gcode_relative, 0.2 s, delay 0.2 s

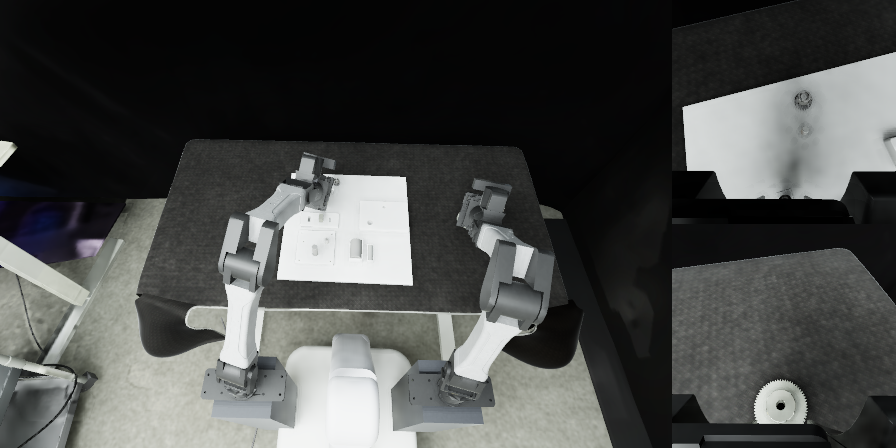R 463 -364 45, 76 -18 -63, -24 -97 0, 47. L 516 97 36, 60 -18 -78, -30 -95 -1, 37. Camera -122 18 969, 52 2 -85, 3 -100 -1

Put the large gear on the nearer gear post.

T1 G91 G1 X4.1 Y-1.9 Z-7.6 A0.0 B0.0 C0.0 S47.8
T2 G91 G1 X0.6 Y-0.1 Z5.4 A-0.1 B-0.1 C0.0 S35.6
